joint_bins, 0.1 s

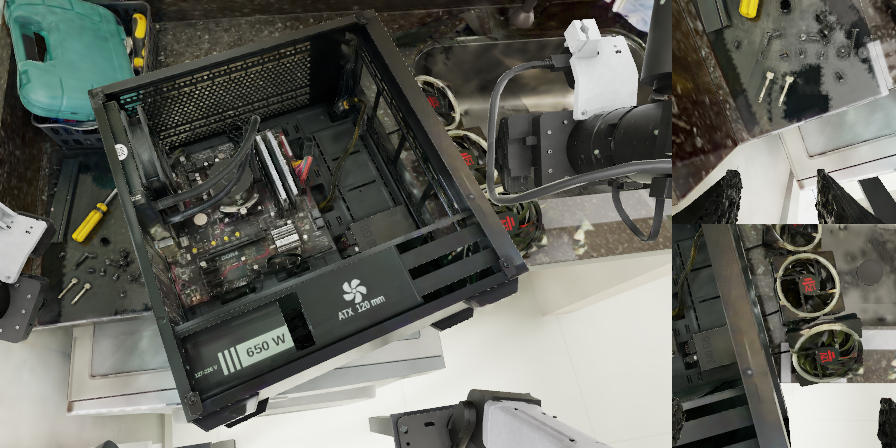R joints -13 76 100 -85 -5 -11, 271 -273 317, 48 -1 -88, -1 -100 0, 94. L joints 22 70 59 -63 5 43, 232 309 148, 28 2 -96, -36 -92 -12, 39. Camera 54 -1 725, 37 -11 -92, -14 -99 7

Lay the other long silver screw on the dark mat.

128 128 128 128 128 128 255 128 128 128 128 128 128 108
